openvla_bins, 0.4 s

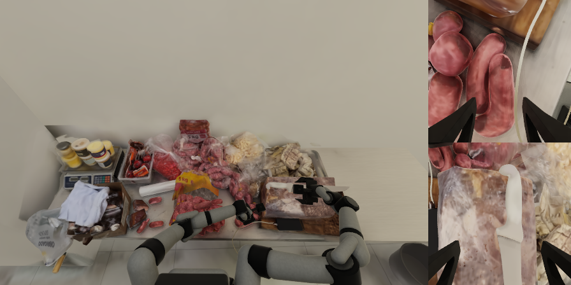R 423 245 975, -39 20 90, 8 -96 26, 80. L 204 440 1122, 33 53 78, 28 74 -61, 46. Camera 1206, -2 -69 -73

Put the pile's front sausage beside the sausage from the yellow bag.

128 128 128 128 128 128 227 127 129 129 128 128 128 129
